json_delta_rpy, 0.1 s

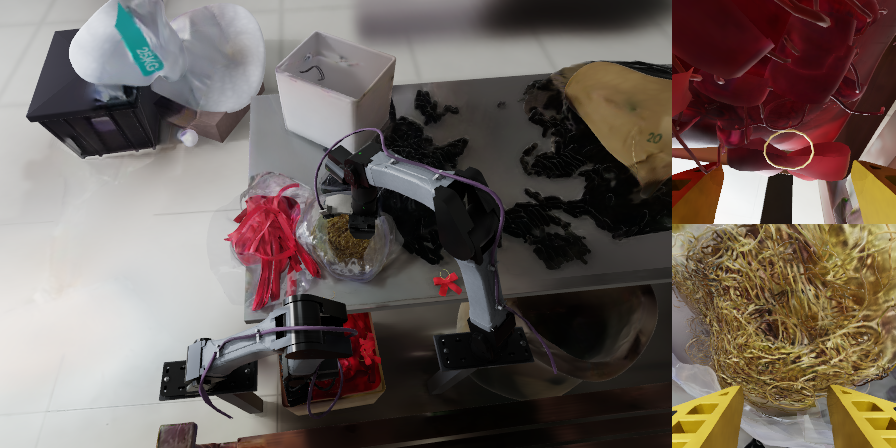R 317 -71 71, -2 -1 -100, 99 -17 -2, 49. L 13 140 -205, 5 10 -99, -98 -20 -7, 77. Camera -186 32 915, 52 -4 -85, -9 -100 -1

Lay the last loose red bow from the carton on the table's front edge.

{"right": {"position": {"x": -0.6, "y": -0.5, "z": -2.3}, "grip": 0.52}, "left": {"position": {"x": 0.5, "y": -0.1, "z": -1.3}}}
